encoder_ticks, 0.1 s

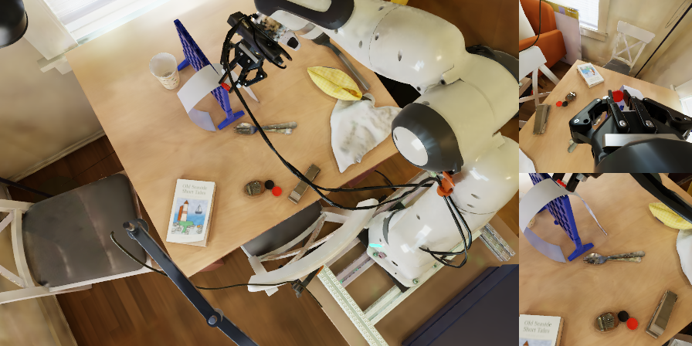R joints -4 14 2 -112 54 108 47, 576 162 311, -6 78 -62, 97 18 14, 31. Camera 161 366 1236, 19 -13 -97, -60 -80 -1
2001,2212,2068,771,2659,3279,2583,31

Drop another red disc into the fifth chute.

1970,2329,2069,915,2714,3204,2608,0
